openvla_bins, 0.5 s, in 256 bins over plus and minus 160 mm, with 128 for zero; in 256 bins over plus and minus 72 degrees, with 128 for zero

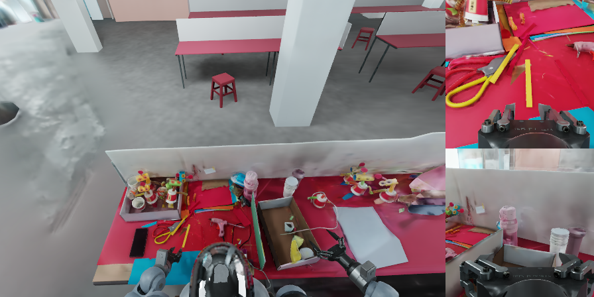R 443 403 943, -40 -40 83, 90 -35 27, 103. L -249 554 1117, 13 5 99, 99 10 -13, 38. Camera 1245, -2 -71 -71

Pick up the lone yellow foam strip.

128 128 128 128 128 128 255 134 130 134 125 127 127 70
